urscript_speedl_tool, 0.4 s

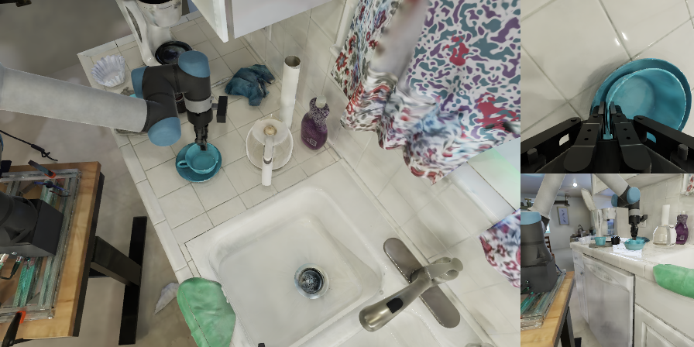R -175 892 573, -4 97 -23, 0 -23 -97, 4. Camera 948, 0 88 47, 100 -1 0

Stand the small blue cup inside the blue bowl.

speedl(in_tool([0.000, 0.000, -0.007, -0.02, -0.02, 0.00]), a=5)
rq_move(189)
